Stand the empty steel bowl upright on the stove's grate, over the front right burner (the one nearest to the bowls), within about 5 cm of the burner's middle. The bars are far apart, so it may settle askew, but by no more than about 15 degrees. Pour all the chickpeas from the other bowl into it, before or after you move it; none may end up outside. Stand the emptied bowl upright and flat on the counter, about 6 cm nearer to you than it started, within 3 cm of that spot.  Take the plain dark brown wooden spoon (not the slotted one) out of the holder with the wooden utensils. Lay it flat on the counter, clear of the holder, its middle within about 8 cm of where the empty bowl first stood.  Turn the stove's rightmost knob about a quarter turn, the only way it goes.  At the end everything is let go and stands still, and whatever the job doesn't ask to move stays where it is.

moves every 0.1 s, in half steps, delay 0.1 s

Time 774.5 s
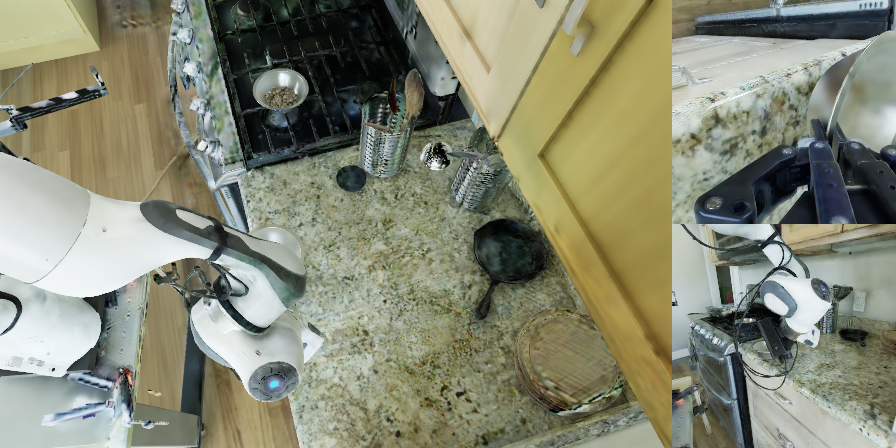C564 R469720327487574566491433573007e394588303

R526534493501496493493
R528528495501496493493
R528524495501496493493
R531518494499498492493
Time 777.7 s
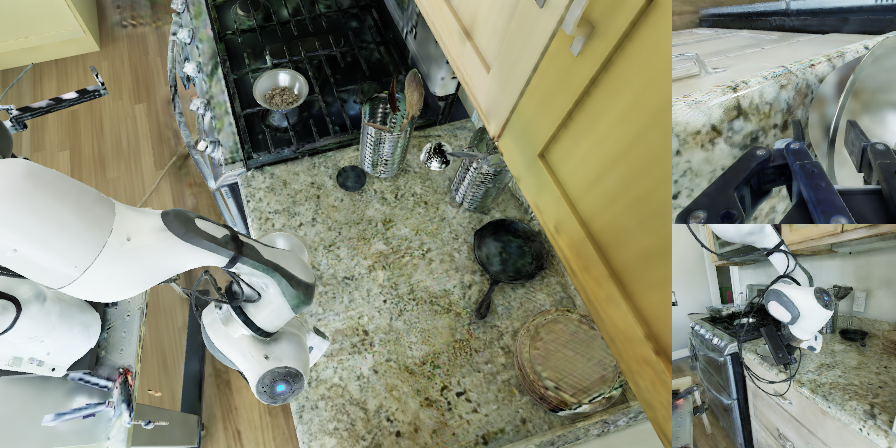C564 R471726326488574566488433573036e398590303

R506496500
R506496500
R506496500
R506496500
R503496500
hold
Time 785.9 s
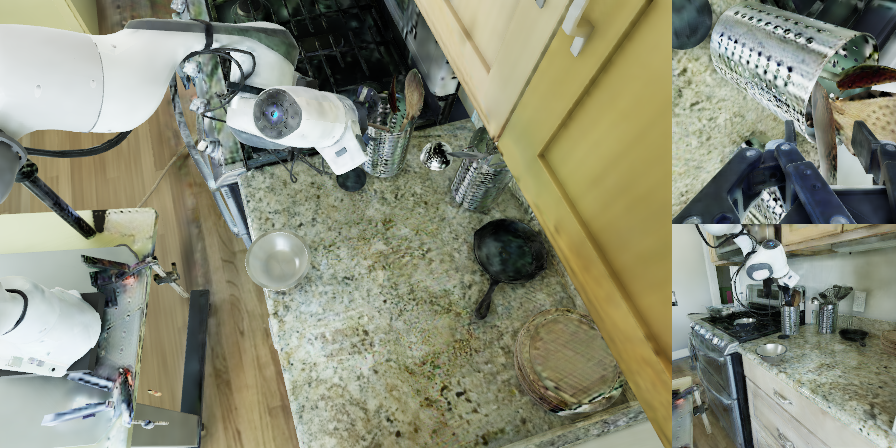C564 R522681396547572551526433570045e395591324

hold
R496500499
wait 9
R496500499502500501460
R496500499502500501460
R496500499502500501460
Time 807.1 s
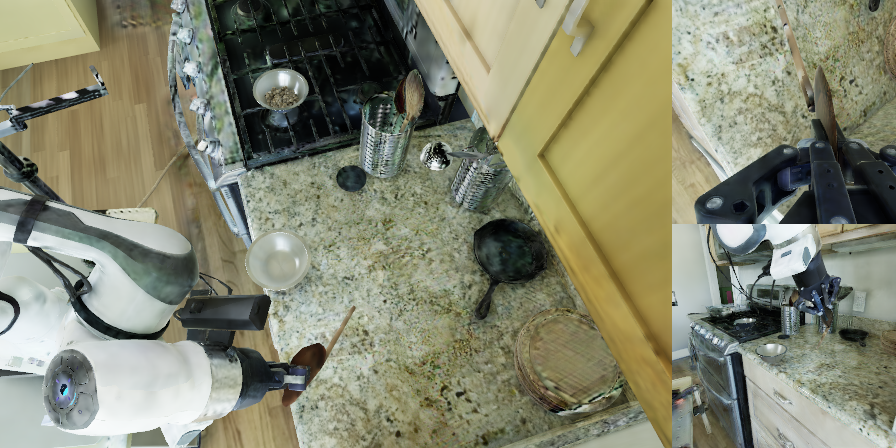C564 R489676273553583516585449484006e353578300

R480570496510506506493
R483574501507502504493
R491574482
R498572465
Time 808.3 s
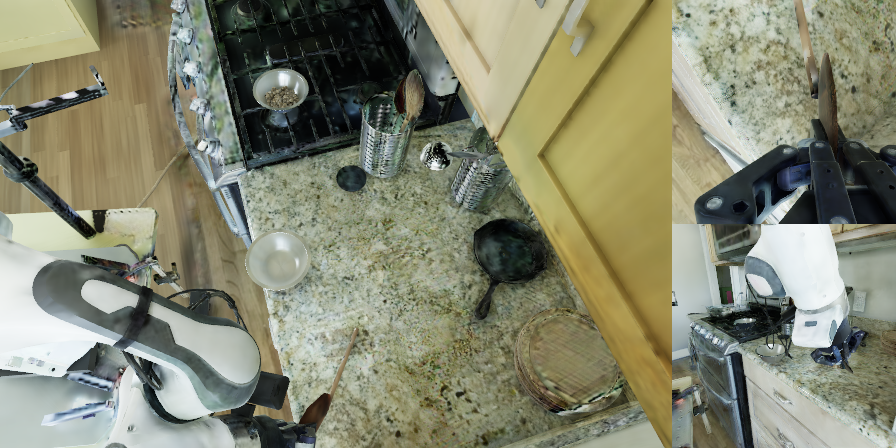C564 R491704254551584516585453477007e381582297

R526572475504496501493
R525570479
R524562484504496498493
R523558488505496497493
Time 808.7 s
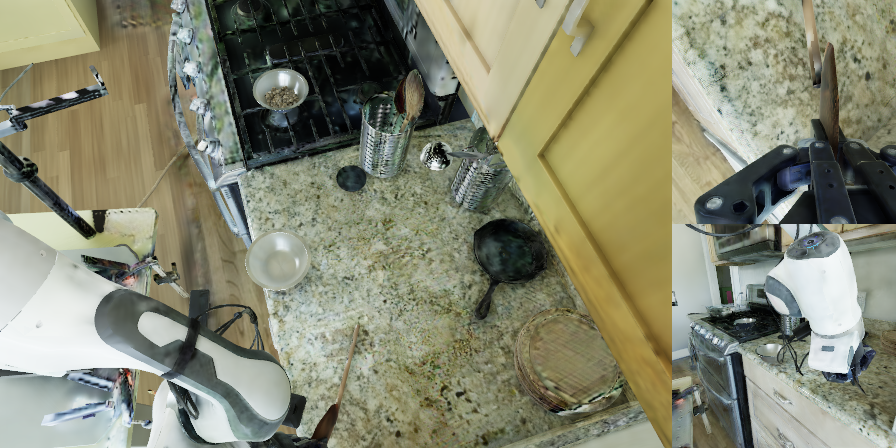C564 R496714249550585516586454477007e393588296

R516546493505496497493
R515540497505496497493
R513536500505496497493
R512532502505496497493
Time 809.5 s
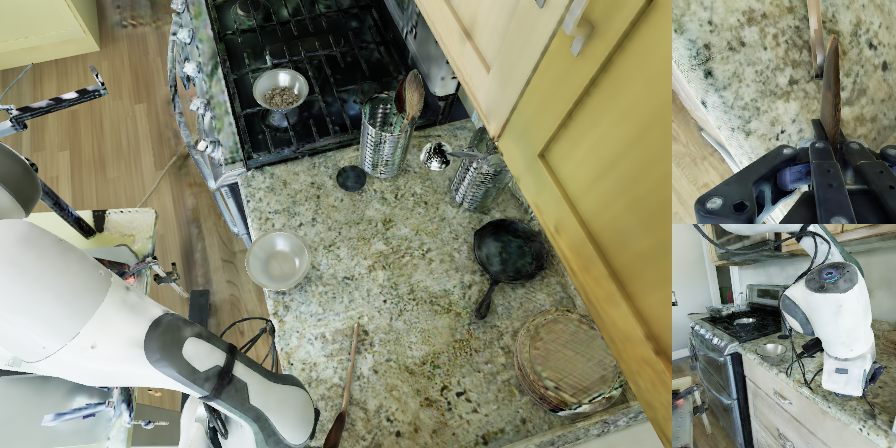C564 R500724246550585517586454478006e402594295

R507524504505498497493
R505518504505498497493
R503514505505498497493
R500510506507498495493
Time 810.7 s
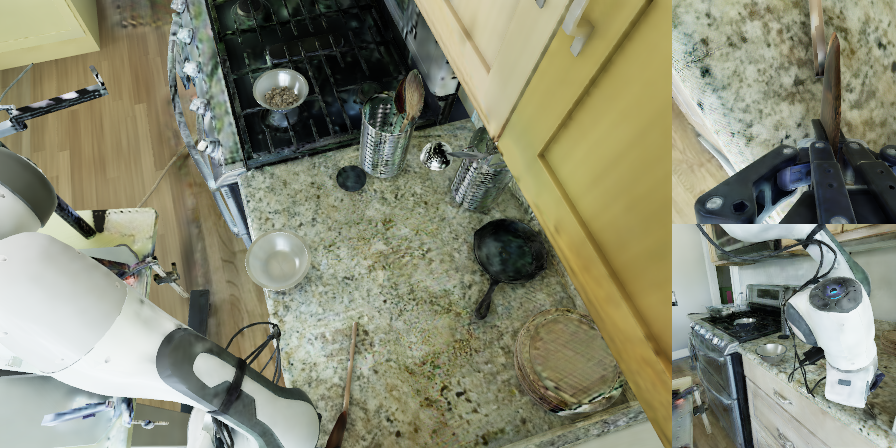C564 R501728246550584519586454478006e405596293

R500494503
R500494503
R500494500
R500494500
R500494500
R500494500
R499496502
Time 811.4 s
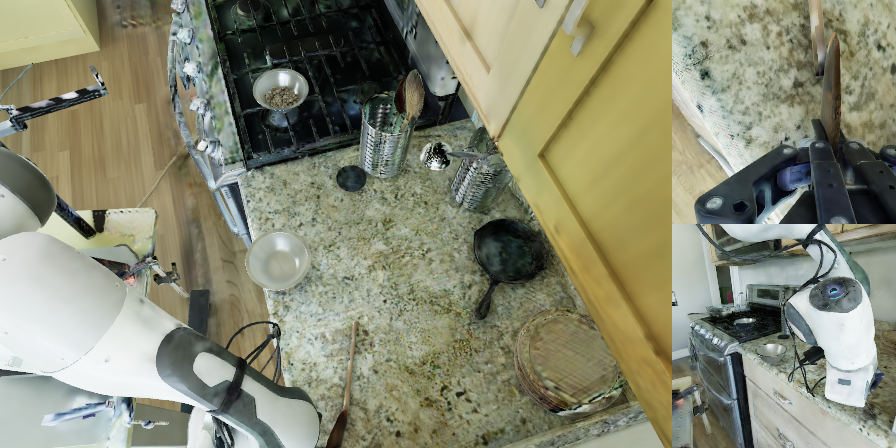C564 R501728246551584519586453478006e405596293

hold
hold
hold
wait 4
R497500500500500500519
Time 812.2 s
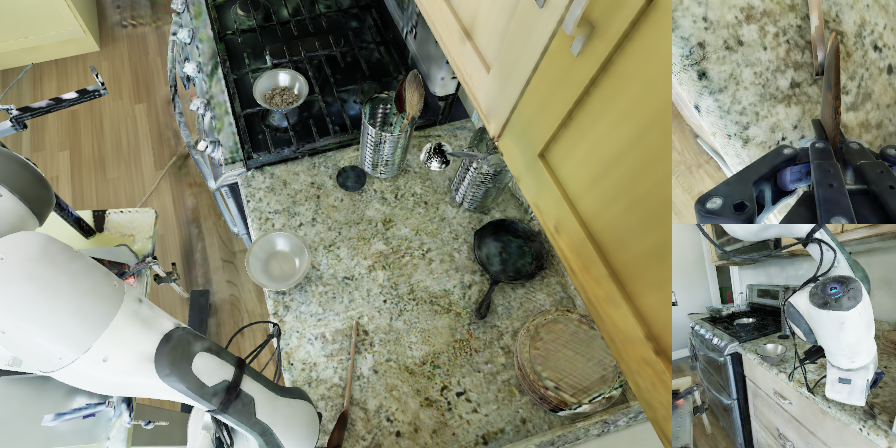C564 R501727246551584519586453478006e405596293

R497500500500500500519
R497500500500500500519
R497500500500500500509
hold
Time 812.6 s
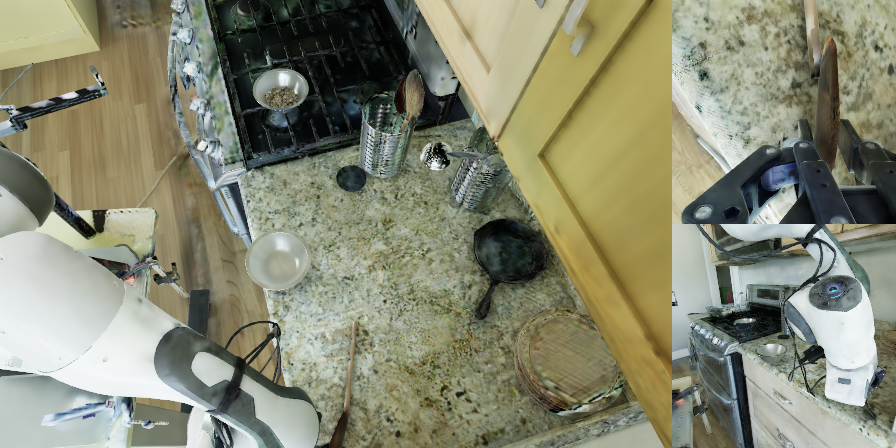C564 R501727247551584519586453478025e405596293

hold
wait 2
R480494502500500500540
R459490502500500500540
R441482505500500500540
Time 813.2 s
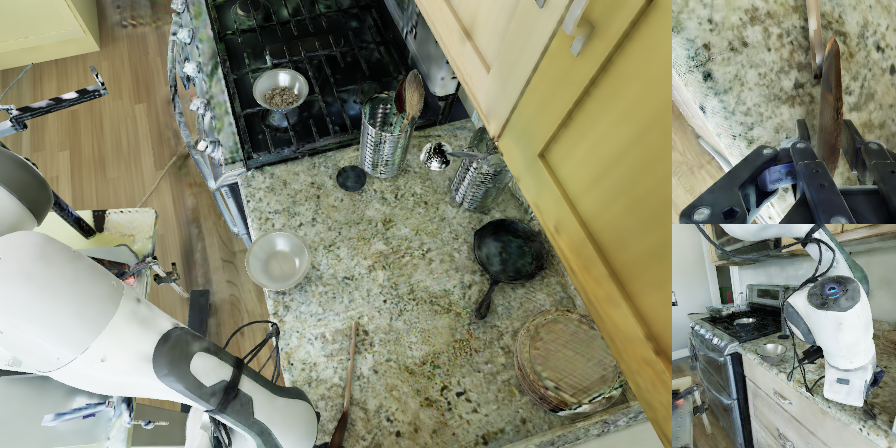C564 R500727247551584519586454478033e404595293

R431474505498500499534
R428446508497496497525
R427422512496496499516
R435424537489484501507
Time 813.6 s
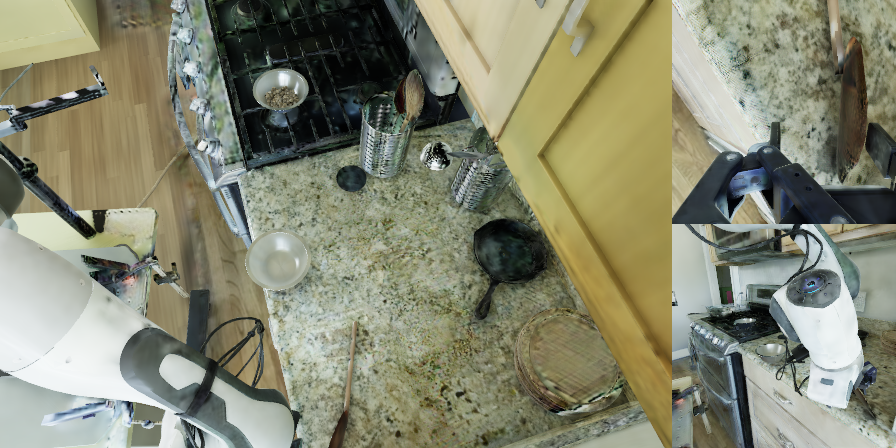C564 R492724248551584520585454476068e397591294

R445436563483476504500
R455454575481476507500
R463474584477472509500
R469484586474470509500
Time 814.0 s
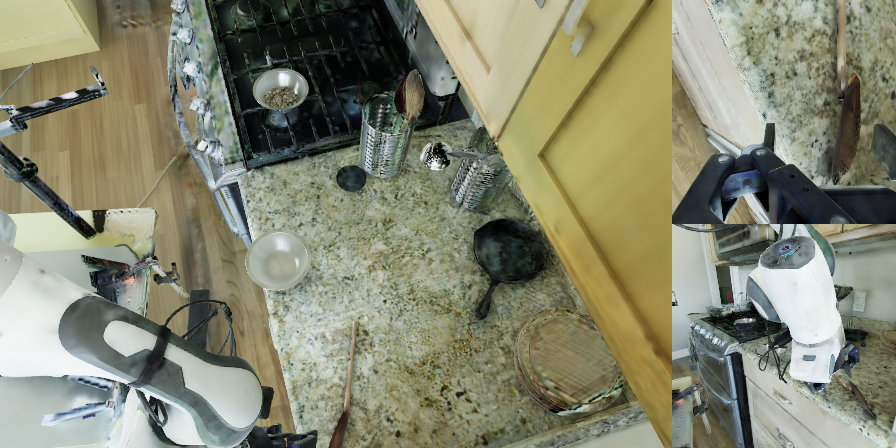C564 R484714256548585522588453488071e385584296

R476490579474472509500
R479490579474470509500
R480488580472470508500
R482488574475472505500
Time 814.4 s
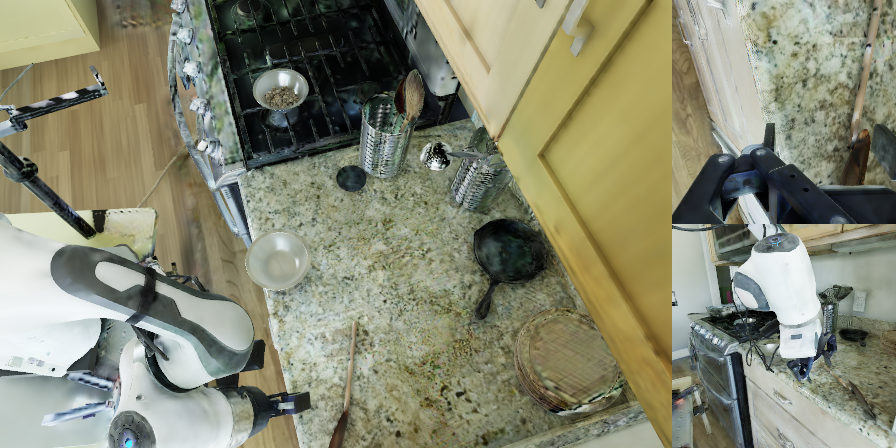C564 R480714269540589521590458507071e378581299

R484486578475470505500
R483484580473468504500
R485484574475472502500
R487482578475470502500
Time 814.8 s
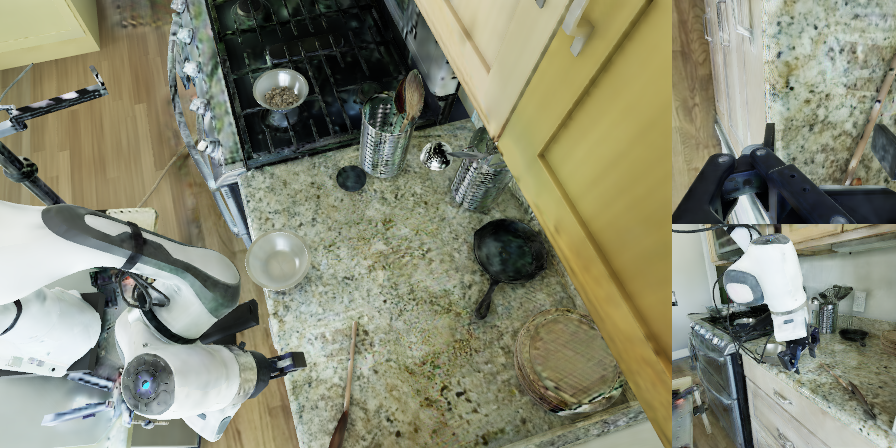C564 R477713282533593518589463525071e372580301

R489482582475470502500
R491484576476470501500
R493484580476470501500
R492484582476468501500
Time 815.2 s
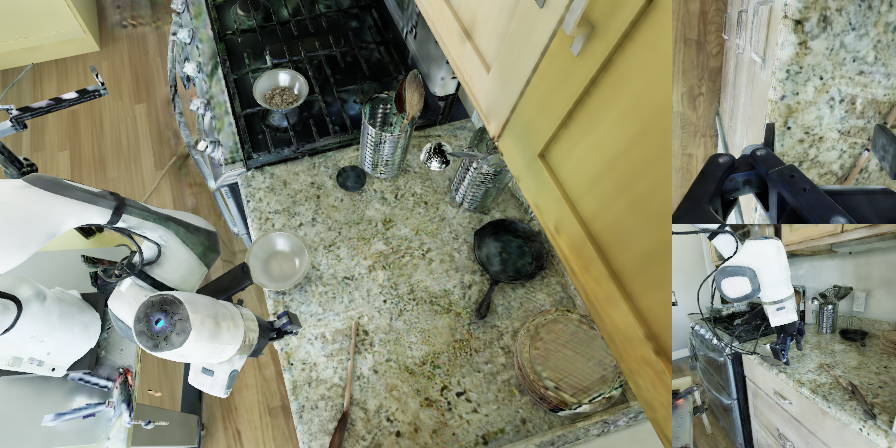C564 R473712295527595514585470543071e367579302

R494484579479470500500
R493484580477470502500
R490484583479468503500
R490484578479470503500
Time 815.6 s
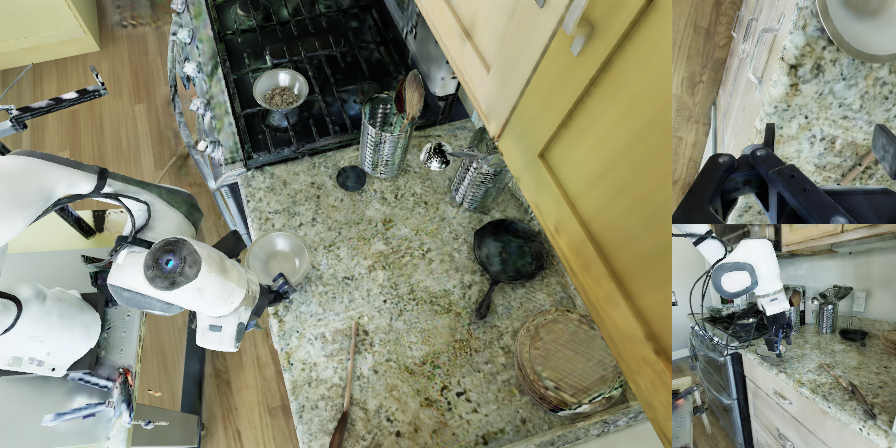C564 R471711308523597508577477559071e364578304

R488484579479468503500
R487484581478468505500
R488484573479470503500
R488484579479466503500
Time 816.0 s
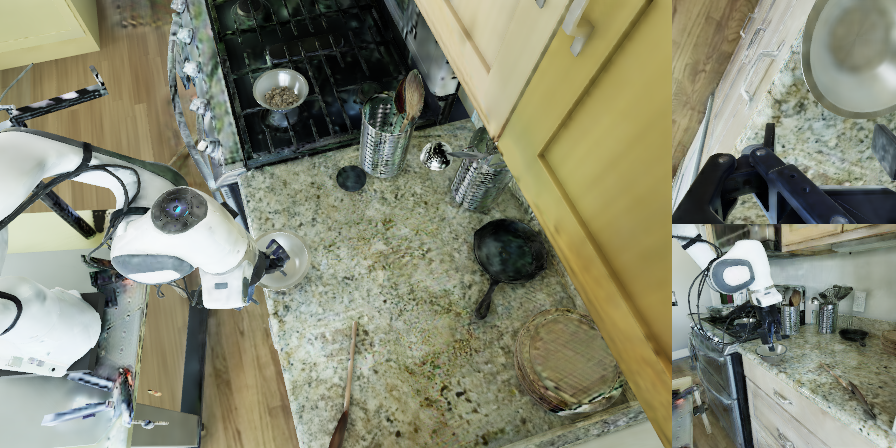C564 R468710320520598502567485572071e361578307

R489484585479464500500
R495484577482468500500
R495484584480464499500
R492486587478460498500
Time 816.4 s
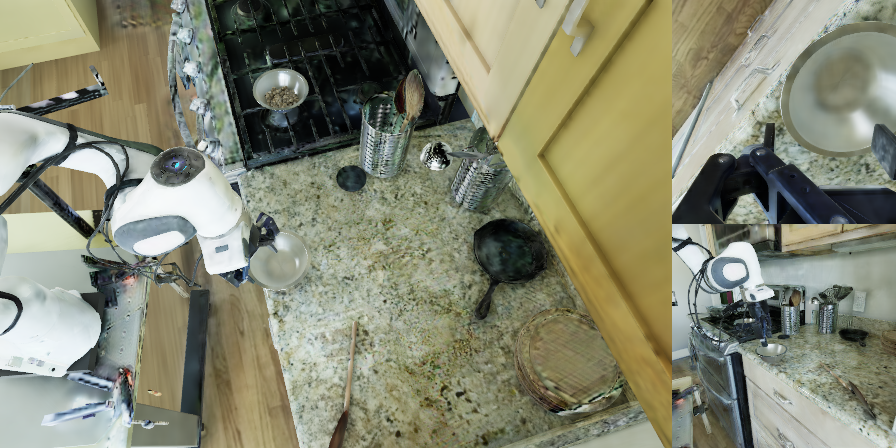C564 R464709331518598497554493584071e359578309

R497486576483468496500
R493488580483464496500
R489488585481460495500
R495488569484466494500
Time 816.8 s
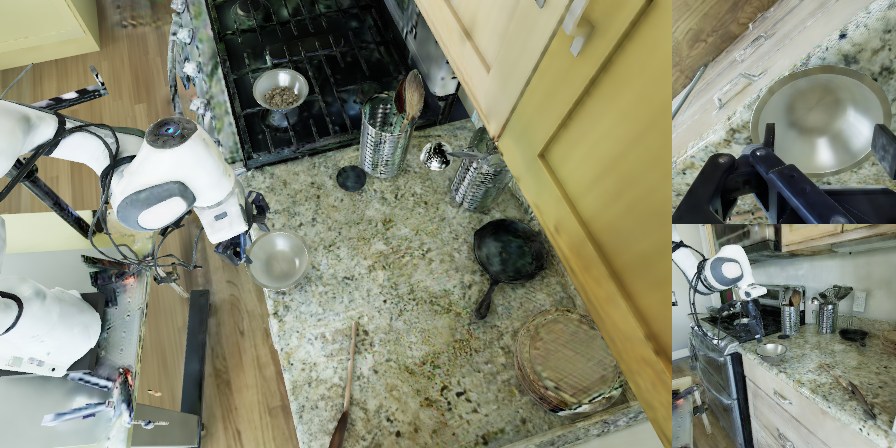C564 R460709341520598492539500592071e359578311

R491490576484464492500
R490490580483458489500
R484494588482452487500
R477496596483448486500
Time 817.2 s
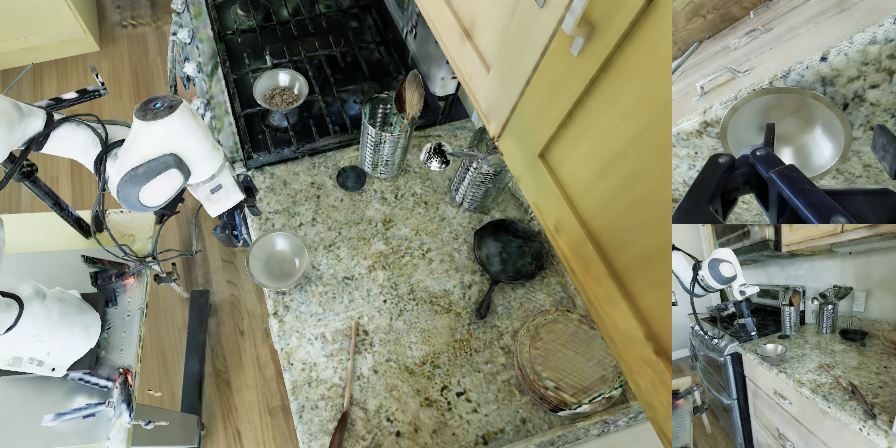C564 R457709350524596488520507598071e358578312

R474498596484446484500
R473502595486446483500
R471504593490444481500
R468506594493444481500
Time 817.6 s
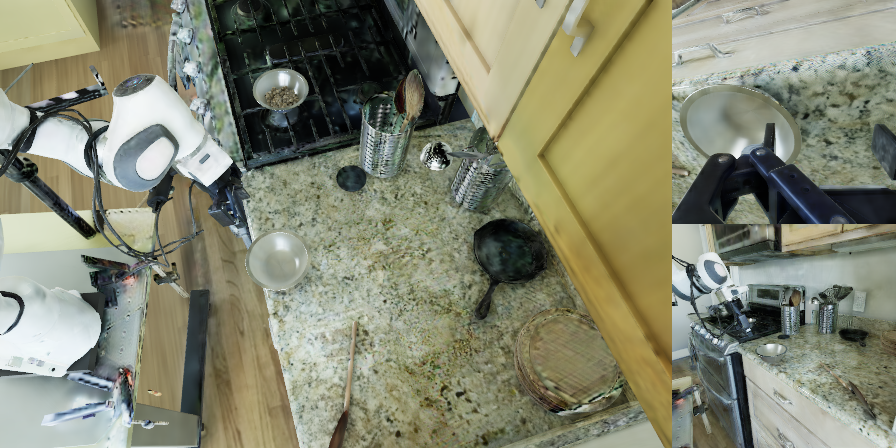C564 R452710361534593485496517598071e356578314

R465510591494444482500
R463510591494444482500
R461512590497442482500
R461512590499442483500
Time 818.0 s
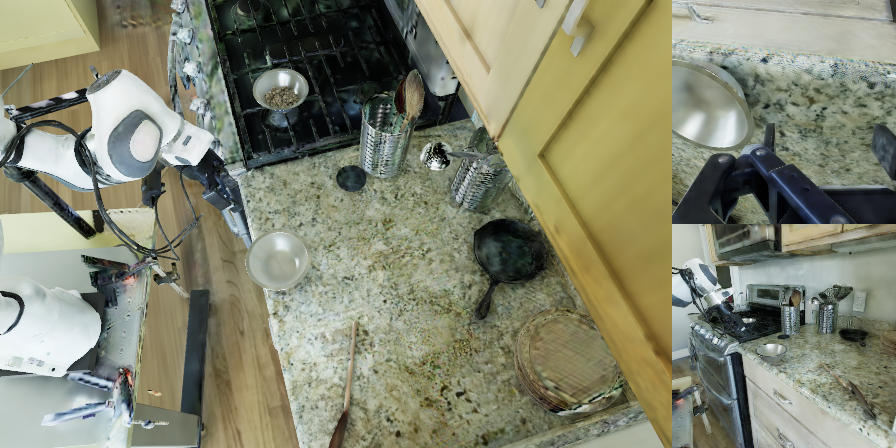C564 R447711371545588489472526593071e355579316

R459516586499442483500
R458518585500444484500
R453520584502444486500
R451522584502444488500
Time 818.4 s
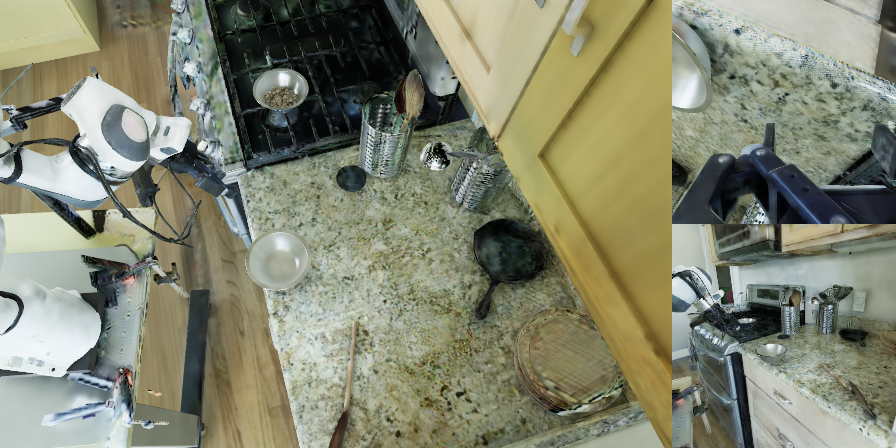C564 R441713379557582498452535581071e355579318

R451520587502442488500
R450520588502442488500
R449518593501442490500
R449520593501442490500
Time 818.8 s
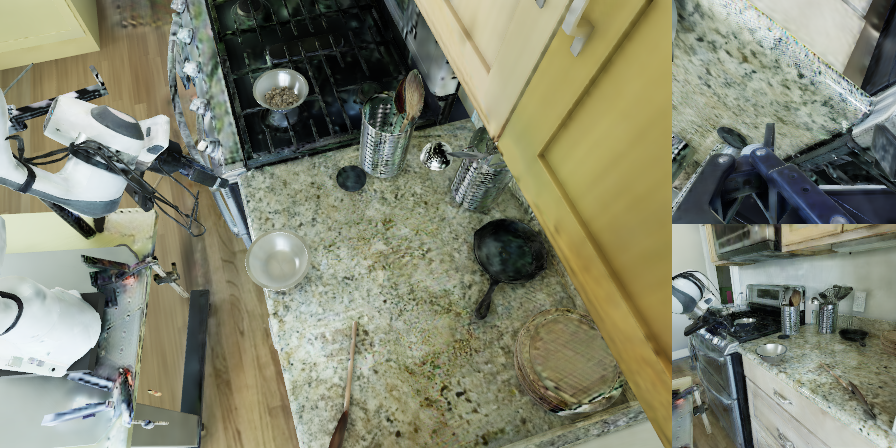C564 R435715385563576512436543564071e356579319

R447520594501442490500
R446520596500442487500
R444520594500444487500
R442520595500444487500
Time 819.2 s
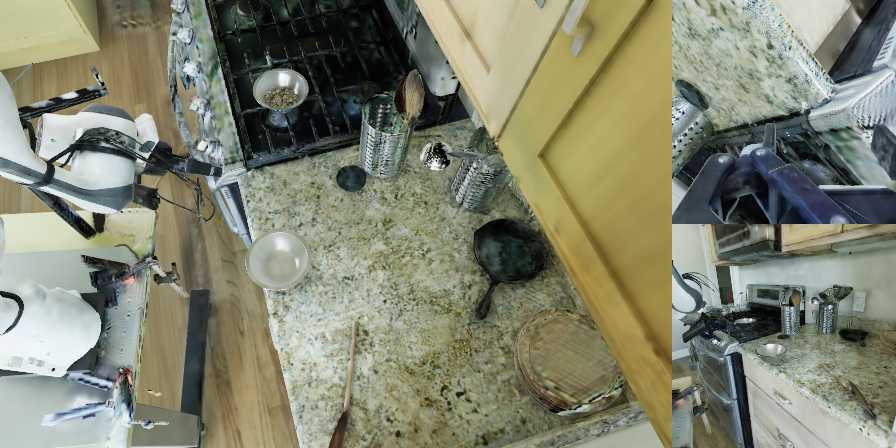C564 R429717393565572526426551543071e359579320

R440522593500442487500
R439522592499442489500
R440526593499442489500
R439530595498442490500
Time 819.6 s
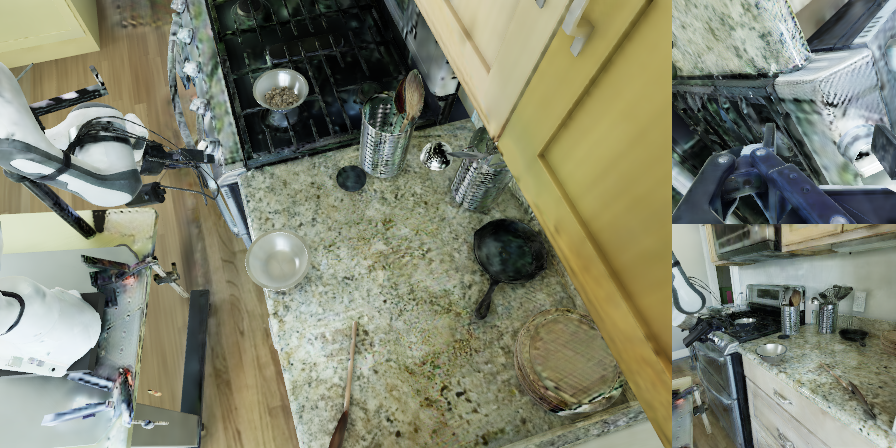C564 R423720401563566541423560521071e363580322

R453538596500452494500
R465542591500462497500
R477544583500470500500
R482540566497478503500
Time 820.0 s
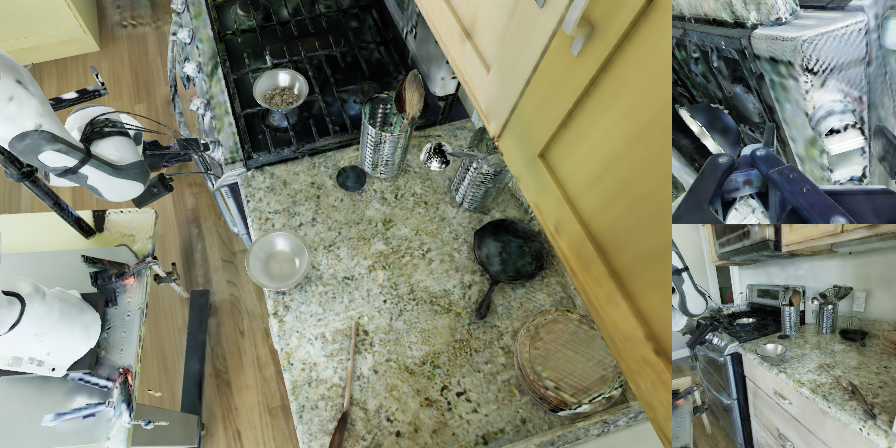C564 R419722410558562553425566505071e371582325

R488538558498484506500
R493534552498488506500
R496530549499490504500
R496530546500490506500
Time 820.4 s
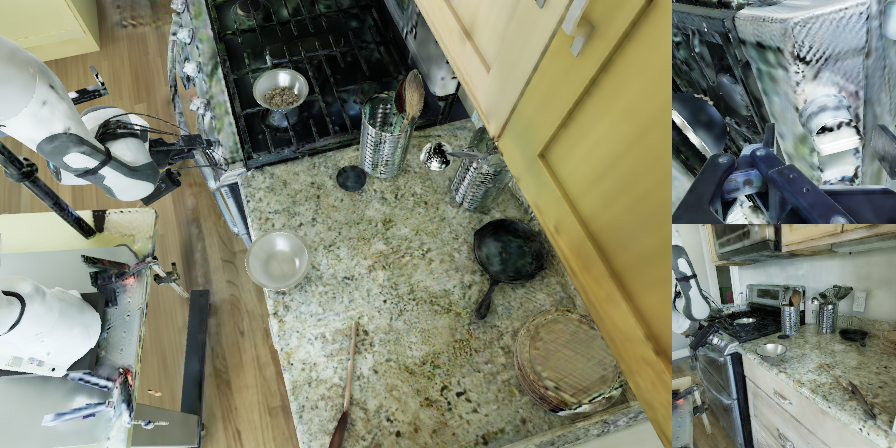C564 R420726414556562554425566501071e379585327

R492528543500490506500
R492528543500490506500
R492528543499492504500
R492524540499492504500
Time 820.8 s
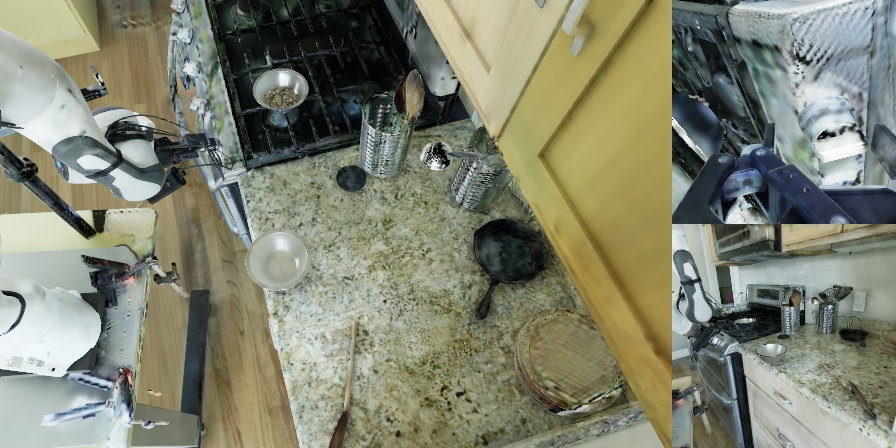C564 R421728417556562555425566501071e384587328

R489522535499492504500
R487518531499492504500
R487516528499492504500
R485514527499492504500
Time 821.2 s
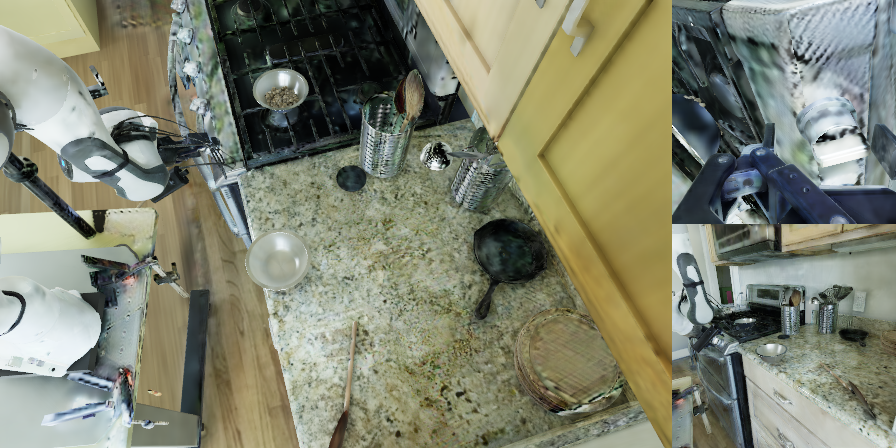C564 R421729418556562555425566501071e387588329

R485512527500492503500
R488512524500492503500
R492510516500494503500
R496506507
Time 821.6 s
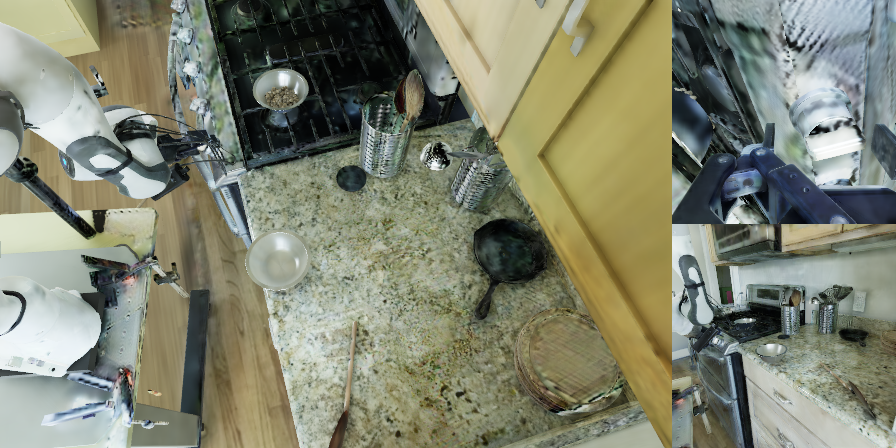C564 R420730421554563556424566499071e388589330

hold
hold
R500496497
R500496497
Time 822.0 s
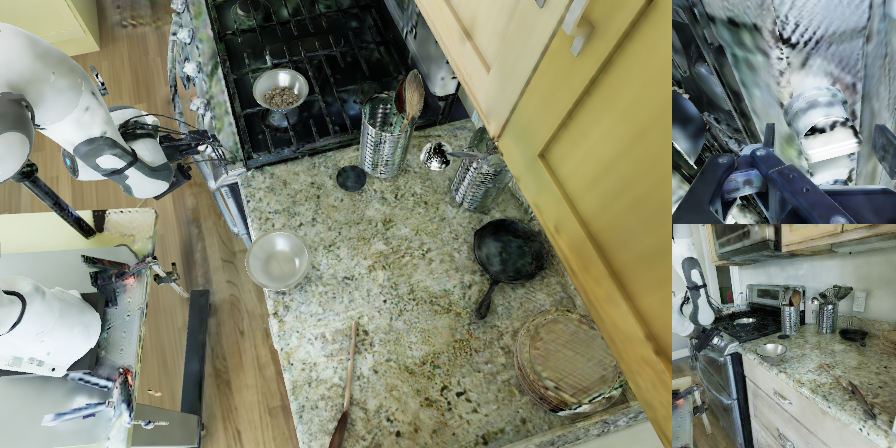C564 R420731422553563557424565498071e390590330

R500496497
R500496497
R500496497
R500496497
R500496497
R500496497
R501494498
R501494498
R501496498
R501496498
hold
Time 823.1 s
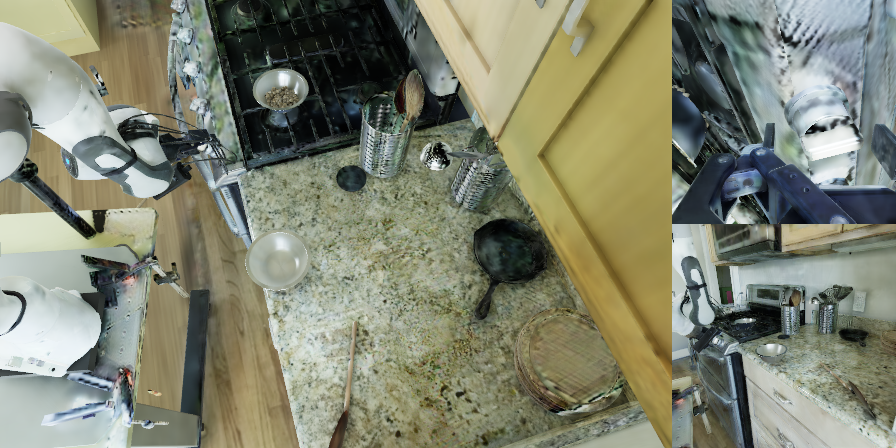C564 R420731422553563557424565498071e390590330

hold
hold
hold
R497500497499502502460
R496500499499502502460
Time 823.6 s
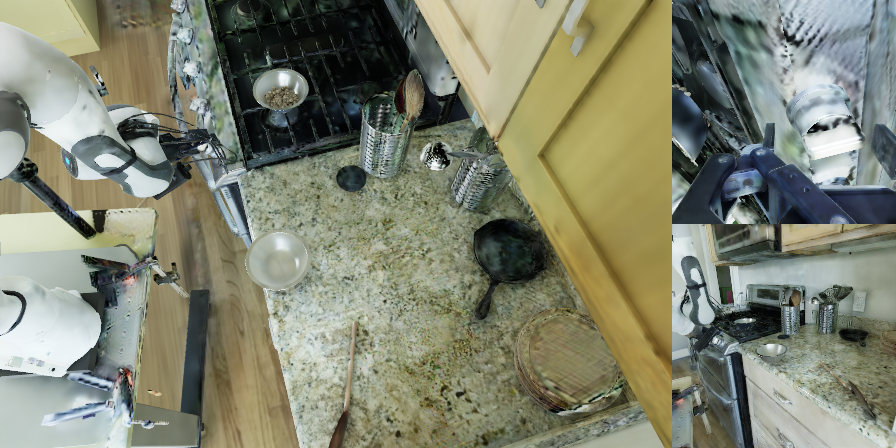C564 R420731422553563557424565498070e389590330

R497500500500502500460
R497498500500502500460
R497498500500502500460
R502496501501502498460
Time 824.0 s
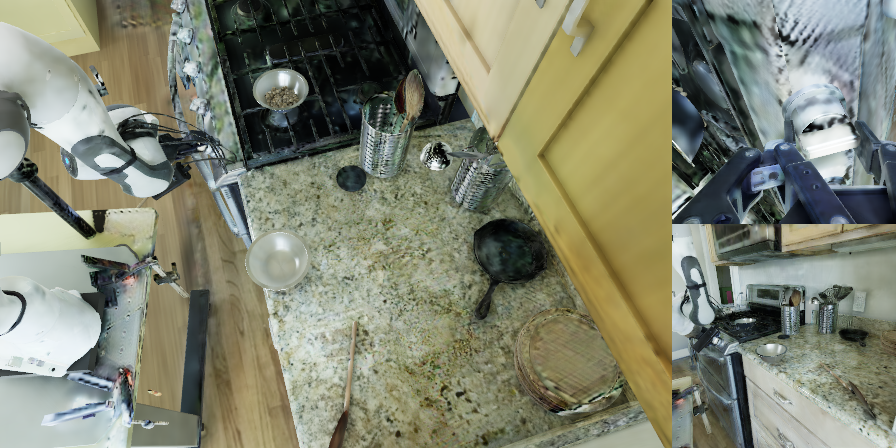C564 R419731422552564557424565497046e389590330

R502496501492492491460
R502496501483480483460
R502496501474470475490
R502496501468464473490
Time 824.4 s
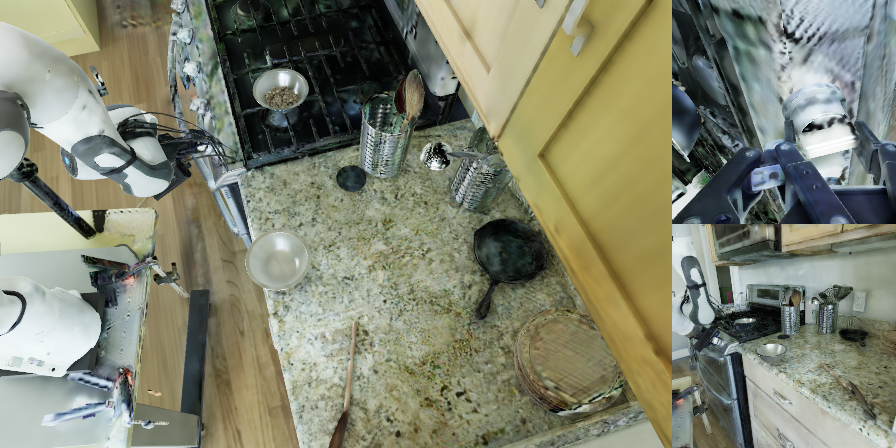C564 R419731422551564557426567491045e389590330

R502498501466462472490
R503498503468462470490
R503496503468462470490
R505496504468462470490
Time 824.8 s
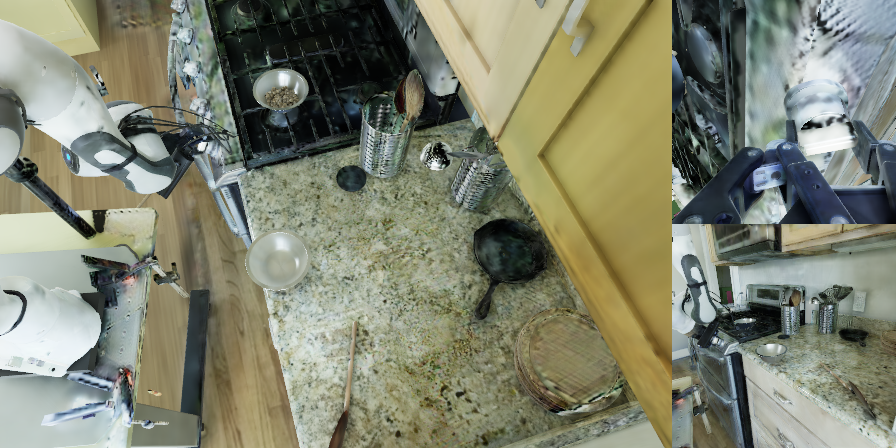C564 R418731422549566556439572467043e388589330

R505498504466462469490
R506498505466462469490
R508498506469462469490
R508498506469460469490
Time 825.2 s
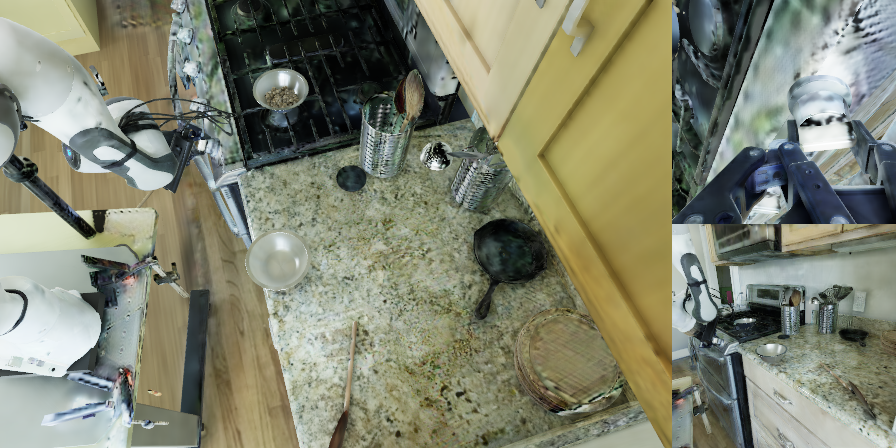C564 R417731422547569555458572446042e387589331

R508498506469458469490
R506498508467458467490
R506498508467458467490
R506498508469458466490e500502506
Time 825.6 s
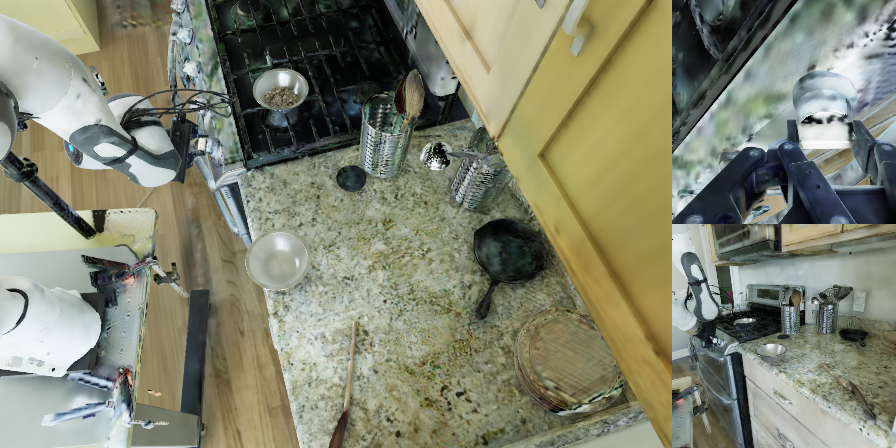C564 R417732422544571554479567429042e386589332

R508498509469456466490e500502506
R508498509470456467490
R509498511469456469490
R509498511469456469490
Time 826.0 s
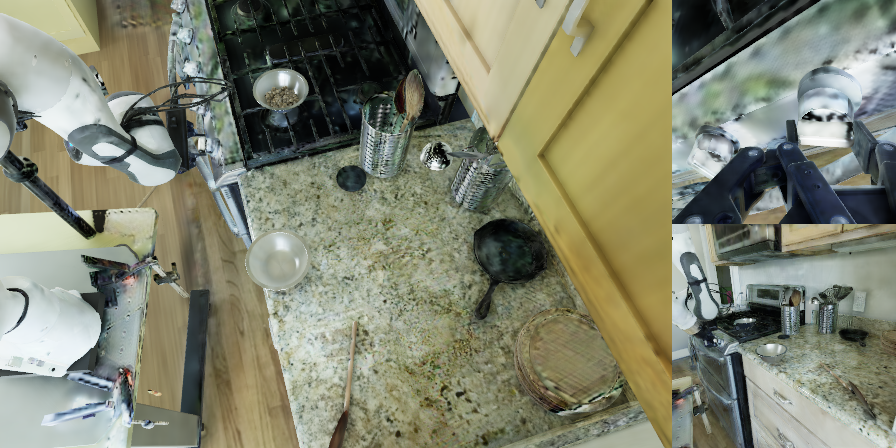C564 R416732422543573553504557418043e385589332

R509498511470456467490
R510498513470456467490
R510498513472454468490
R511498515472454468490
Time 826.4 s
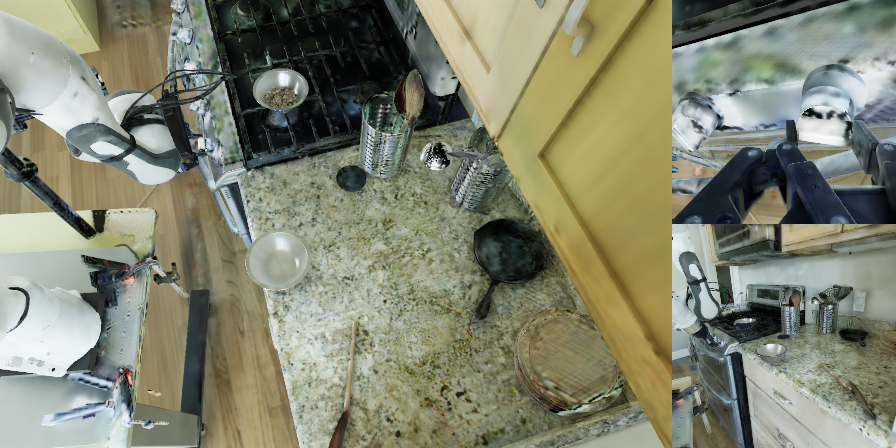C564 R415732421541576551528542414044e384589333

R513498516479466475490
R511496517489480483490
R513496519495488488490
R513496519496492492490
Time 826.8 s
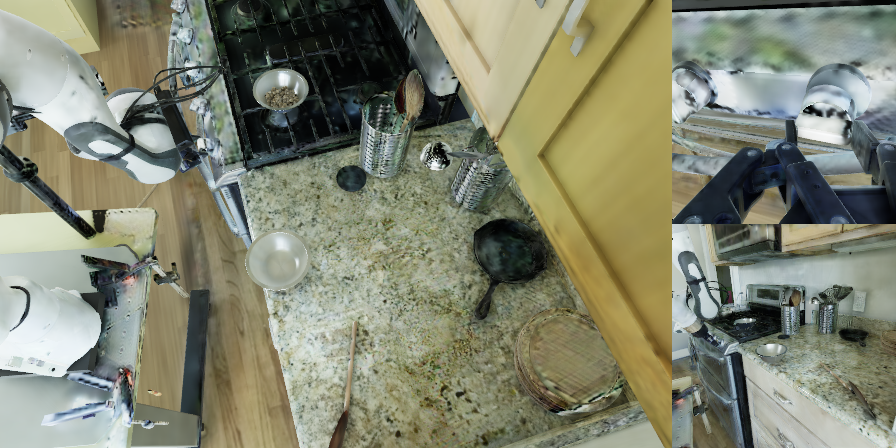C564 R415733420540577549544531416044e384589334

R513496519498494493490
R515496520498496493490
R515496520500496494490
R515496520500498494490
